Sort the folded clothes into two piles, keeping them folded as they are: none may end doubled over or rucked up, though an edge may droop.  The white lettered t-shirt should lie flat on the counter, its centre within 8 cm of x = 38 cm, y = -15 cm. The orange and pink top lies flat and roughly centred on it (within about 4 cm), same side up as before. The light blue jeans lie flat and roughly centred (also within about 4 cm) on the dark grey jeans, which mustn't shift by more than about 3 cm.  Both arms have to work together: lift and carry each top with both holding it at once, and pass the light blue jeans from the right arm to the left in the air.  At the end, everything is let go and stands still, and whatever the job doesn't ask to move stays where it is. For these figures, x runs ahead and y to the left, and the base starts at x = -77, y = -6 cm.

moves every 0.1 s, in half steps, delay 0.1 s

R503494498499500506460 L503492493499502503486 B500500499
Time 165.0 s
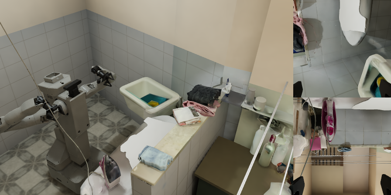C534 R333821645577536447556501583089e199853648 L421823779577539449469592524089e405871885 E500498

R508486495495498511460 L505484485498506504486
R522474490493496522465 L511466466496512508493
R531464485489494531485 L518454455496516512500
R538454482486494538500e565394443 L520442446494518513500
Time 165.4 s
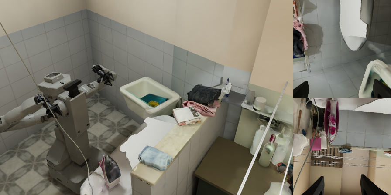C534 R334818644574539445556509582041e202849645 L423820775572541444467591524075e407867884 E500498

R544446476483492547500e549354484 L520440444494520513500
R550436470480492556500e483232681 L520442444495520515500
R556422465475492564500e487166786 L521438445495518515500
R562414459470492575500e516128848 L523434444495518515500
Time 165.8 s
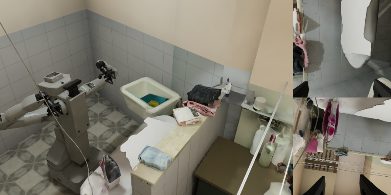C534 R337813643572544446552517584040e205838644 L427809764560544433462589524075e412855881 E500498

R571406458465490585500e562106878 L522438442495520515500
R582398461461488597500e613094887 L524442441495520515500
R593390463457486610500e665086897 L524444441495520515500
R591402471459488606500e678114881 L512466463499512510500
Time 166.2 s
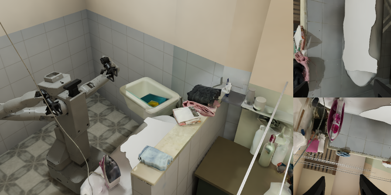C534 R337807638569546444551524583040e199823660 L432796754546546424457586527075e417843876 E500498

R601396475457486617500e716120861 L513466465498510508500
R611390475455484625500e752130844 L515458454496516512500
R606404483459486620500e757162829 L515466464497512509500
R613402483458486628500e782178801 L512466461497512509500
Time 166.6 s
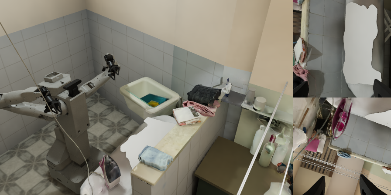C534 R339800633565548441548535581040e201806677 L436788746535547419453584528075e420835871 E500498

R607418492462488621500e780210787 L503482476500508507500
R613412490460488629500e802226766 L516464466497510509500
R617406488458488633500e821246751 L515456454496516512500
R608420493463490622500e810278739 L511468462497512509500
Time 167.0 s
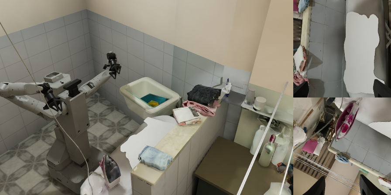C534 R343793630558553438539549578040e209789693 L438782740526548416451581531075e423830866 E500498

R612416491464492627500e826298726 L514466460497512509500
R613412490462492628500e833320707 L510460457496516512500
R603424497467494617500e793350661 L512464468496510508500e510472467
R602422495466494619500e795370646 L510470460497512507500
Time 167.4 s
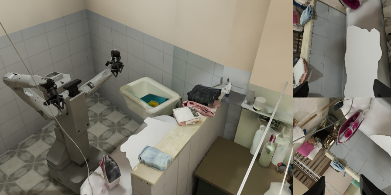C534 R347785627548558434526563574040e224774707 L442774733516546413448579532075e426823860 E500498

R591436500472496602500e749396604 L499484477499510506500e506484477
R579446500474498591500e723420590 L507480481499506506500
R566462502481500573500e670444553 L499496488e503494486
R554470502484502556500e638464543 L501488487499504506500
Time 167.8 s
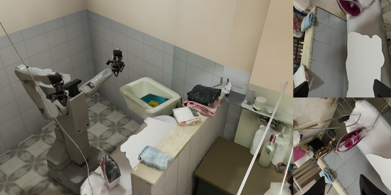C534 R354778626533563429505574568040e243763718 L443771729510546412447578534075e427820856 E500498

R540484502490500533500e586484525 L498492489
R521500503497500509500 L496496493
R502506503 L493500497
R500504500 L494500499
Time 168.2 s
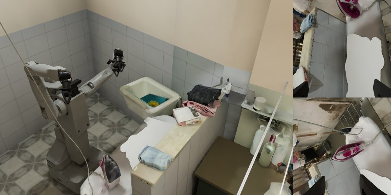C534 R361773626516563424486577562040e261757723 L444770727508546411446577535075e428818854 E500498

R504504502 L496500501
R504506502 L497502499
R504506502
R503504501
R503504501
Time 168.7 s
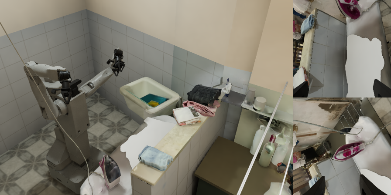C534 R360773626517563424486577562040e260757723 L443769727507545411446577535075e428818854 E500498

hold
B505501500
B510503500
B514504500
B518505500
B519505500
B519505500
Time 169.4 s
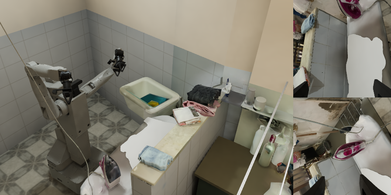C534 R363773625517563425487577562040e263757722 L446769726507545411446577535075e431818853 E500498

B519505499
B519505500
B520506500
B520506500
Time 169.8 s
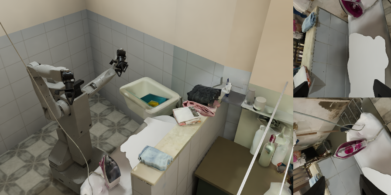C534 R367773624517563425487577562040e267757721 L450769725507545411446577535075e434818852 E500498

B520506500
B520506499
B519505499
B519505500
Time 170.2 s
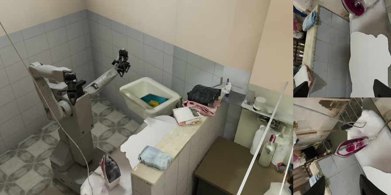C534 R372773622517563425487577562040e272757719 L455769723507545411446577535075e440818850 E500498

B519505500
B519506500
B519506500
B519506500
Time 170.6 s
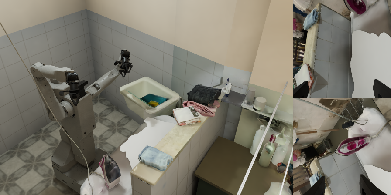C534 R377773620517563425487577562040e277757718 L459769721507545411446577535075e444818848 E500498

B519506500
B519505500
B520505499
B520505499
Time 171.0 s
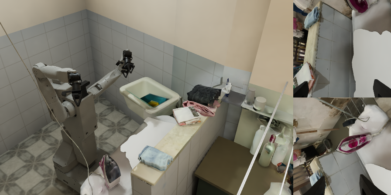C534 R381773619517563425487577562040e281757716 L464769720507545411446577535075e449818847 E500498

B520506500
B520506500
B519506500
B519506500
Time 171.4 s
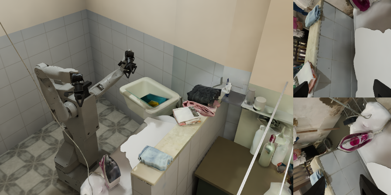C534 R386773617517563425487577562040e286757715 L469769718507545411446577535075e453818845 E500498

B519505500
B519505499
B519505499
B519506500
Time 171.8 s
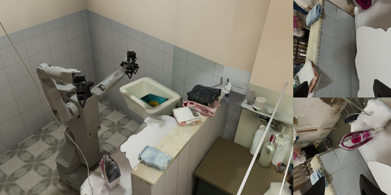C534 R390773616517563425487577562040e290757713 L473769717507545411446577535075e457818844 E500498

B519506500
B520506500
B520506500
B520505499
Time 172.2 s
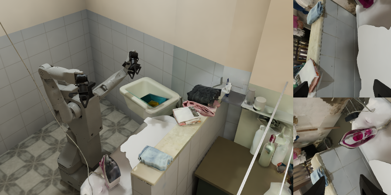C534 R394773614517563425487577562040e294757712 L477769715507545411446577535075e462818842 E500498

B519505500
B519505500
B519506499
B519506499
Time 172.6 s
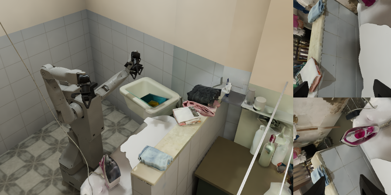C534 R399773613516563425487577562040e299757710 L482769713507545411446577535075e467818840 E500498

B520506500
B520506500
B520505500
B519505500
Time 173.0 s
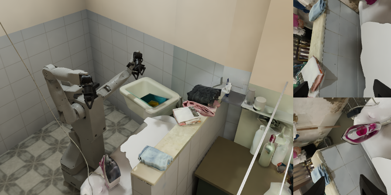C534 R404773611516563424487577562040e304757709 L487769712507545411446577535075e472818839 E500498

B519505500
B519505499
B519506499
B519506500
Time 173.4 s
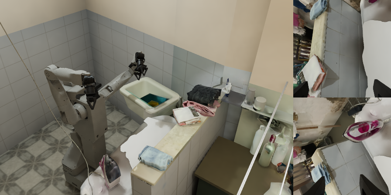C534 R408773609516563424487577562040e308757707 L491769710507545411446577535075e476818837 E500498

B519506500
B519506500
B520505500
B520505500
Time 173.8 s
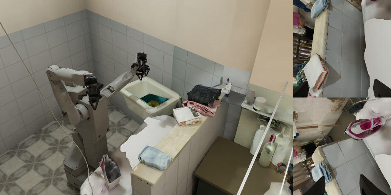C534 R412773608516563424487577562040e312757706 L495769709507545411446577535075e480818836 E500498

B520505499
B519506499
B519506500
B519506500
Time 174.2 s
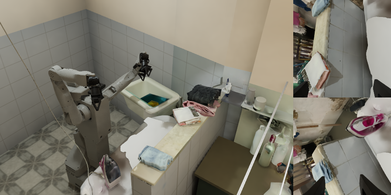C534 R417773606516563424487577562040e318757704 L500769707507545411446577535075e486818834 E500498

B519506499
B520505500
B520505500
B520505500
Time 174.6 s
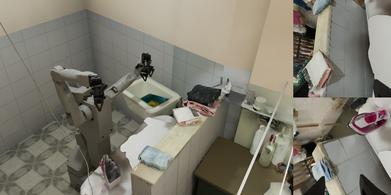C534 R422773605516563424487577562040e322757703 L505769705507545411446577535075e490818832 E500498

B519506500
B519506499
B519506499
B519505500
